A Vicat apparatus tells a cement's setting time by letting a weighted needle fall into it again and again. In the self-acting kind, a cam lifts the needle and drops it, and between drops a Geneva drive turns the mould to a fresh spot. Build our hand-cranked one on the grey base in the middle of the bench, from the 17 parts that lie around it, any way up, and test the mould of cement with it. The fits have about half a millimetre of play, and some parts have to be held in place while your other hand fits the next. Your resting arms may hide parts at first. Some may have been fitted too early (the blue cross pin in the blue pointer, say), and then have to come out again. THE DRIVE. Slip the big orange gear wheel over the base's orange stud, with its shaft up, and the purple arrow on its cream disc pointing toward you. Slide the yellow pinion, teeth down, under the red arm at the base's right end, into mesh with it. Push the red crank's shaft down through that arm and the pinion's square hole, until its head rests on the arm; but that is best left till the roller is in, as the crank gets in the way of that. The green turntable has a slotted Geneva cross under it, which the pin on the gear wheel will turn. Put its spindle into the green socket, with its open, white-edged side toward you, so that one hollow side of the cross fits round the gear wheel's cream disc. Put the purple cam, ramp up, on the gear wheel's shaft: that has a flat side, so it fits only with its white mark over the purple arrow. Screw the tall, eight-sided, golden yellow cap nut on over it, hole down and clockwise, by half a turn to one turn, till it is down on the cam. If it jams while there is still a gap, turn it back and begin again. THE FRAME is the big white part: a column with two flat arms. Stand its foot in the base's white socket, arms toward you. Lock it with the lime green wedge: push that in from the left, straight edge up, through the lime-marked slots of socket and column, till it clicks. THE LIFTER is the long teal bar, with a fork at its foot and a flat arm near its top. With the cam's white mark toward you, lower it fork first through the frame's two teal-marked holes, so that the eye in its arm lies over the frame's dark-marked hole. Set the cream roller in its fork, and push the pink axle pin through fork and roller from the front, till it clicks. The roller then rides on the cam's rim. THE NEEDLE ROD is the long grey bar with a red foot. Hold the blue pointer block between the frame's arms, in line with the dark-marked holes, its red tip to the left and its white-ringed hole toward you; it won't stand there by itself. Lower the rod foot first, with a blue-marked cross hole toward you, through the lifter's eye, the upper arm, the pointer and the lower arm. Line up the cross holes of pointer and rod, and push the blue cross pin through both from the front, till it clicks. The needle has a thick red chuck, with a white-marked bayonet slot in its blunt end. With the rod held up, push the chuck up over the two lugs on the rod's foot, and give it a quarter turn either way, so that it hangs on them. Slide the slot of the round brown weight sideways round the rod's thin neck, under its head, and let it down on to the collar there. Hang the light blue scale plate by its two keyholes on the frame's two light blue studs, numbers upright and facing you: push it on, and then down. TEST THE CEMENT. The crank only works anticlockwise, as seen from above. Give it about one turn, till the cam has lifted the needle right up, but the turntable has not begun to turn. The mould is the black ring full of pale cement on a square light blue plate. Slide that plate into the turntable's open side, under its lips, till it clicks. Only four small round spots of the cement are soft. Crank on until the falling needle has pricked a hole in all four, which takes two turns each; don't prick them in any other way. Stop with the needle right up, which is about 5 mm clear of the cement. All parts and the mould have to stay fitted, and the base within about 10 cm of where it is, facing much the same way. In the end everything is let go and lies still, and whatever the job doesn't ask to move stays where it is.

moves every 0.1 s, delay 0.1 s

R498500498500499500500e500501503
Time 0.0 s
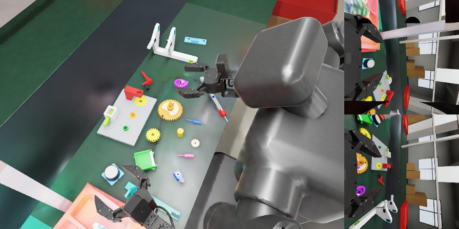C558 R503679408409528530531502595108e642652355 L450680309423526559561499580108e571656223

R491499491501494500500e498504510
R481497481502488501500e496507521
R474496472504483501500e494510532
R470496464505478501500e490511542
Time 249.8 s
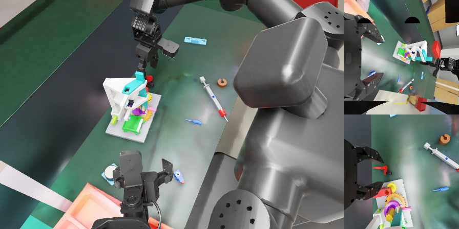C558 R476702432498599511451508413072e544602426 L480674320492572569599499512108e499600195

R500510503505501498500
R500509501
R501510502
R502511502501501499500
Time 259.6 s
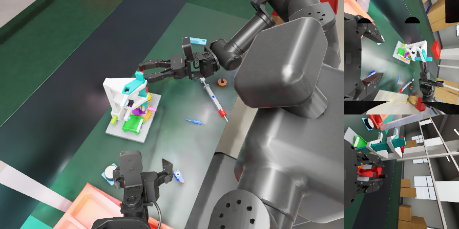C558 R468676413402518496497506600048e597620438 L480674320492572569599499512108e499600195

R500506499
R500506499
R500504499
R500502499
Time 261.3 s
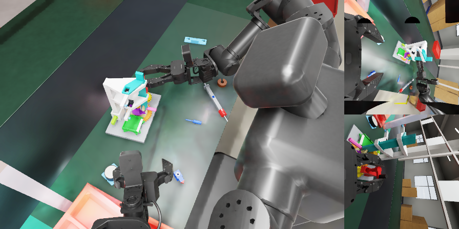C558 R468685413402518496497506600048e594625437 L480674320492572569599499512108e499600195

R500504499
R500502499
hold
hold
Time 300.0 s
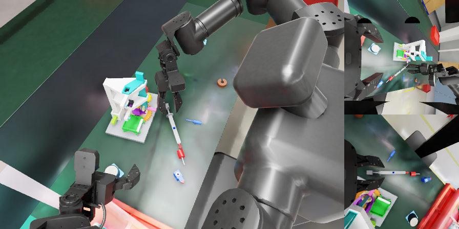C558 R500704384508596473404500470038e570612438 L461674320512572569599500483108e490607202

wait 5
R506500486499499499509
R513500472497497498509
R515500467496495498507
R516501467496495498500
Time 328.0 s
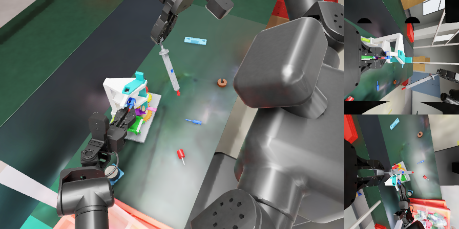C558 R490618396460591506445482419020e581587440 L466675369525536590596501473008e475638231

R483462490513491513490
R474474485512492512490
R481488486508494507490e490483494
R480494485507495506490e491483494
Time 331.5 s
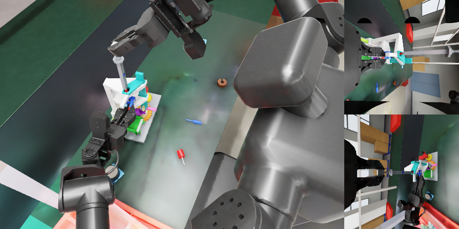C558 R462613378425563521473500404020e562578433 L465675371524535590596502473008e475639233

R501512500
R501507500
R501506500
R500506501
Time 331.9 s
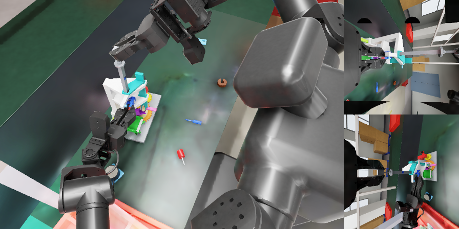C558 R462616378425563521473500404020e562580433 L465675371524535590596502473008e475639233

R501508501
R501507501
R501507501
R500508501
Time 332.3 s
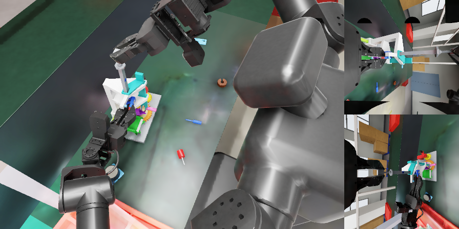C558 R462619378425563521473500404020e562581434 L465676371524535590596502473008e475639233

R501506501
R501502501
hold
hold
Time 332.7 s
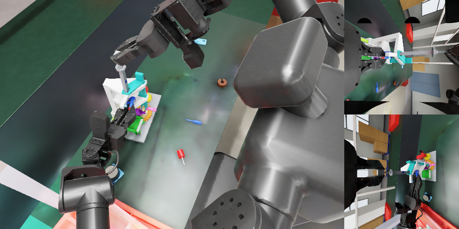C558 R462620378425563521473500404020e562582434 L465676371524535590596502473008e475639233

R500505500
R500509500 L500500499
R500511500
R500511499
R500511499501501500490
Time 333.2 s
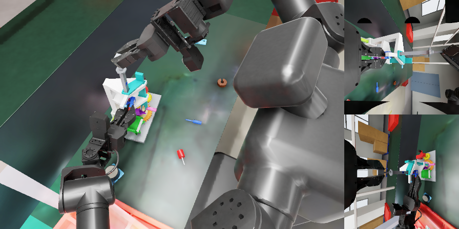C558 R462624378425563521473500404020e562583434 L465676371524535590596502473008e475639233

R501511499
R501507499
R500506499
R500507499
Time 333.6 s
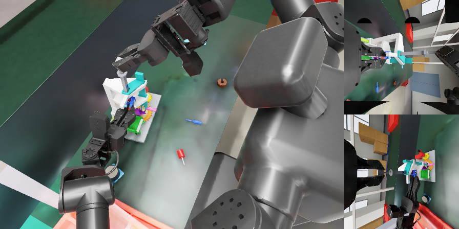C558 R462627378425563522472501404020e561585434 L465676371524535590596502473008e475639233

R500508499
R500507499
R500507499
R500507499
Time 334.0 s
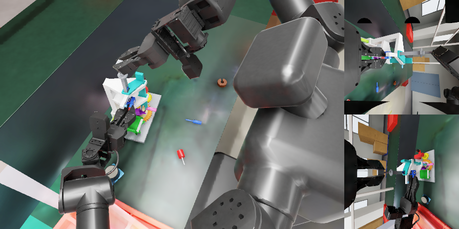C558 R461630378425563523472501404020e561586434 L465676371524535590596502473008e475639233

R500505499
R501503499
R501503499
hold
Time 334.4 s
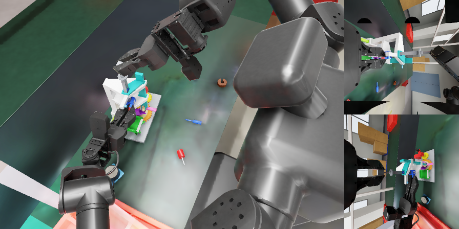C558 R461631378425563522472501404020e560587434 L465676371524535590596502473008e475639233

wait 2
R501506499
R500510500
R500513500
R500513500
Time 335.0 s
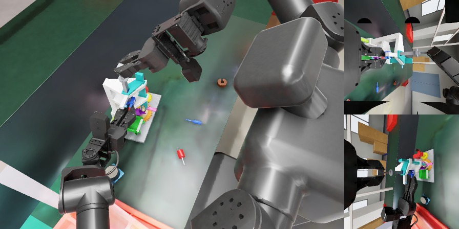C558 R461634378425563522472501404020e560588435 L465676371524535590596502473008e475639233

R500513500
R500513500
R500513500
R500512500
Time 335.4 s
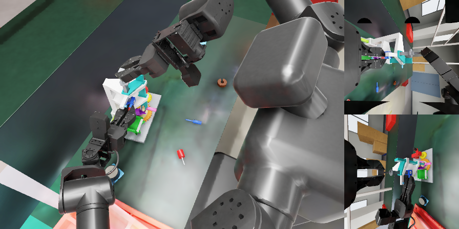C558 R461638378425563523472501404020e560590435 L465676371524535590596502473008e475639233

R500512500
R500512500
R500508500
R500507500
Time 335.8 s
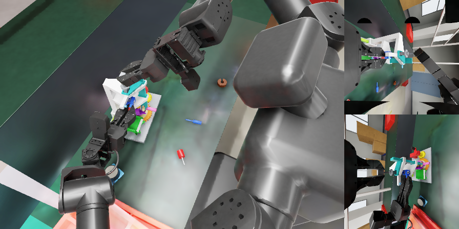C558 R461643378426563523472501404020e560593435 L465676371524535590596502473008e475639233

R500507500
R500508500
R500505500
R500505500
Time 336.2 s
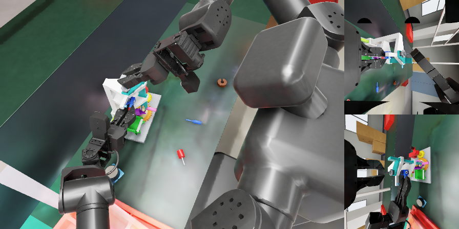C558 R461646378426563523472501404020e559594435 L465676371524535590596502473008e475639233

R500506500
R500506500
R500503500
hold
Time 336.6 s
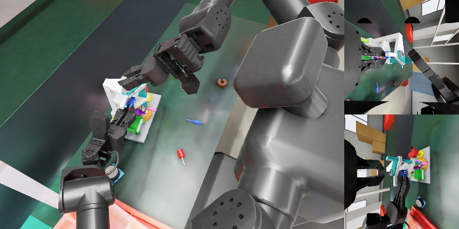C558 R461648378426563523472501404020e559595435 L465676371524535590596502473008e475639233

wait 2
R500500500501500500516
R500500500501500500516
R500500500500500500514
R499500501500500500507
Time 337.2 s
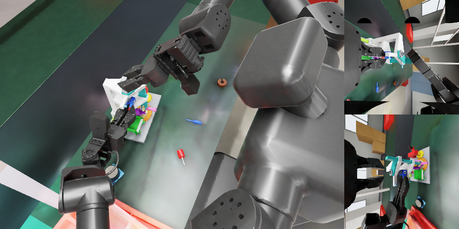C558 R461648378426563523472501404033e559595435 L465676371524535590596502473008e475639233

hold
hold
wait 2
R505496499
R509492498
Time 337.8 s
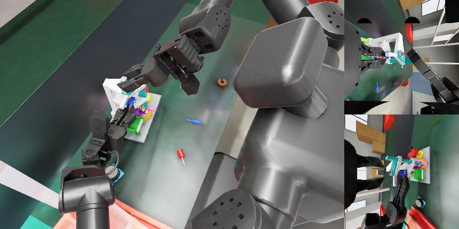C558 R462648378426563523472502404035e559595435 L465676371524535590596502473008e475639233

R517484494
R523478493
R514485494
R503494498
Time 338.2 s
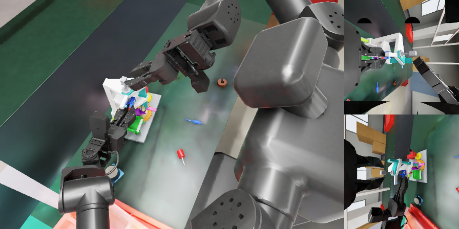C558 R468642376426563523472502404035e562593436 L465676371524535590596502473008e475639233

hold
hold
L500500500501500500517
L500500500501500500517
L499502500500500500514
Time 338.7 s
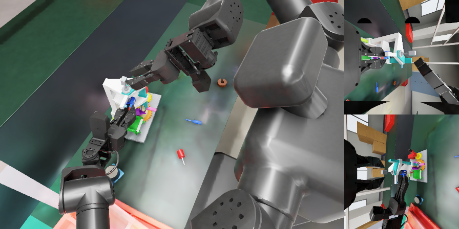C558 R469642376426563523472502404035e562593436 L465675371524535591596502473014e475639233

L499501500499500500505
hold
hold
hold
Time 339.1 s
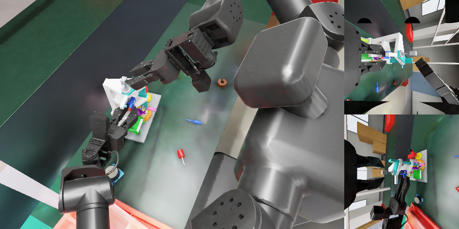C558 R469642376426563523472502404035e562593436 L465676371525535590596502473023e475639233

L498498494
L497496489
L496496487
L497496489
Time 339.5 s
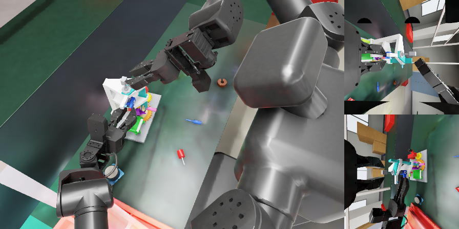C558 R469642376426563523472502404035e562593436 L464674368524535590596502473023e476638231

L498497491
L498497493
L499497493
L498497493
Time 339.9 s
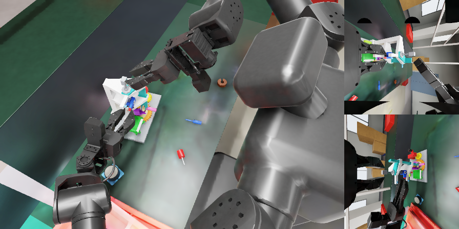C558 R469642376426563523472501404035e562593436 L463673365524535590596502473023e476636228

L498498493
L499498494
L500499497
hold
